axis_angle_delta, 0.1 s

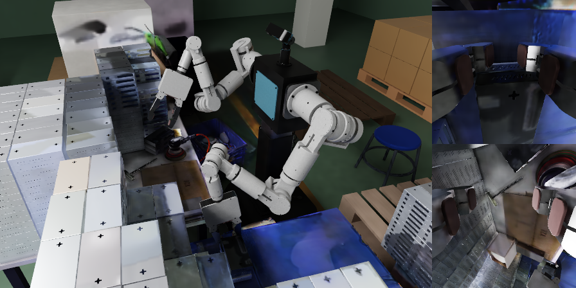R 551 -287 332, 50 22 -84, -86 18 -47, 101. L 393 350 26, -19 2 -98, -98 11 19, 51. Camera 779 1245 1228, -28 -78 -56, -94 34 0

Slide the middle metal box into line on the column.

right position: 0.0 0.0 0.0
left position: 0.0 0.2 0.1; rotation: -0.58 -0.68 -0.45 0.4; gripper: 5.0
